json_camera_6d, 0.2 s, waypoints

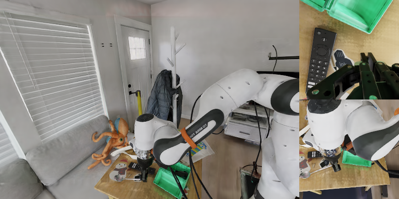R -23 389 597, -2 94 34, -8 34 -94, 8. Camera 615, -6 -94 -35
{"arm": {"position": [-0.023, 0.389, 0.597], "rotation": [0.997, 0.046, -0.067, -0.079, 0.337, -0.938], "gripper": 0.008}}

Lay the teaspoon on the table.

{"arm": {"position": [-0.020, 0.403, 0.604], "rotation": [0.998, 0.039, -0.052, -0.062, 0.354, -0.933], "gripper": 0.000}}
